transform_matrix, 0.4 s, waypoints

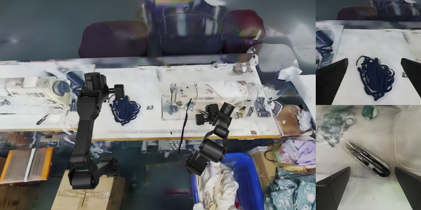R 297 -337 27, 57 5 -82, 8 -100 0, 73. L 349 209 281, 74 1 -67, 2 -100 0, 86. Camera -118 -40 973, 47 1 -88, -2 -100 -2
right matrix: 0.819 0.084 0.567 0.297 0.066 -0.996 0.051 -0.337 0.569 -0.004 -0.822 0.027; gripper: 0.073
left matrix: 0.670 0.018 0.742 0.349 0.014 -1.000 0.012 0.209 0.743 0.003 -0.670 0.281; gripper: 0.086

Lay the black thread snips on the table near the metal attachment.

right matrix: 0.820 0.082 0.567 0.301 0.066 -0.997 0.048 -0.336 0.569 -0.002 -0.823 0.021; gripper: 0.074
left matrix: 0.669 0.018 0.743 0.349 0.013 -1.000 0.012 0.209 0.743 0.002 -0.669 0.281
